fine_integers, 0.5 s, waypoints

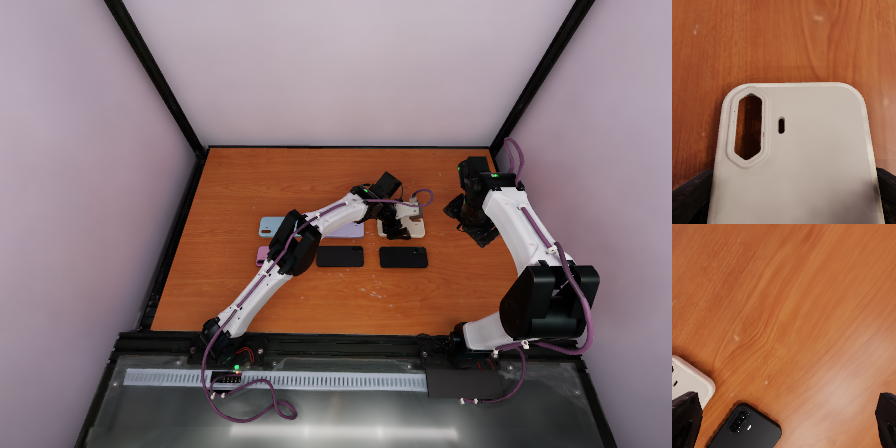R 301 -344 151, 18 -28 -94, -82 -57 1, 89. L 385 -207 15, 0 -70 -72, -100 0 1, 75. Camera -118 0 851, 52 2 -85, 2 -100 -2
30053,-34415,15066,26139,-13568,4396,8895,38522,-20725,1506,17739,-17638,7105,7512

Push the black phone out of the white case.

30076,-34399,15068,26138,-13568,4393,8916,38561,-20741,1542,17738,-17638,7107,8904
